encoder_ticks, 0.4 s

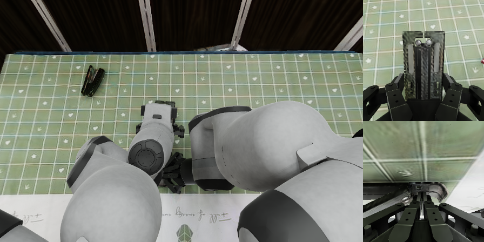R joints 12 21 14 -149 108 139 -34, 323 40 25, 1 77 -64, -100 1 -1, 1. L joints -83 24 49 -155 -9 196 -74, 462 41 92, 53 0 -85, -3 -100 -2, 61. Camera 163 -37 871, 38 3 -93, 5 -100 -1
2183,2287,2209,355,3274,3626,1656,1,1102,2319,2603,287,1941,4284,1209,61

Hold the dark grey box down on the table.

2183,2291,2208,350,3272,3625,1654,0,1073,2306,2622,264,1926,4291,1201,20
